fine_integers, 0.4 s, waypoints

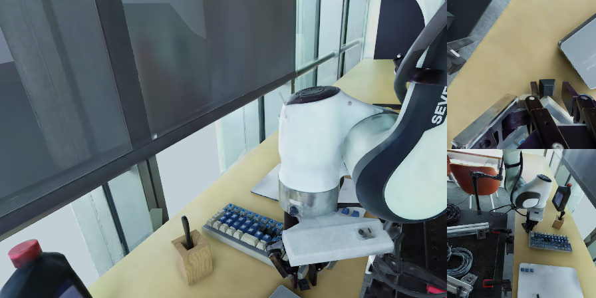R 468 205 17, 0 0 -100, 75 66 0, 32. Camera 352 557 450, 56 -72 -41, -81 -57 -9
46766,20460,1717,12897,28641,81,3224

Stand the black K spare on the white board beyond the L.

46592,20359,1832,13005,28610,41,8
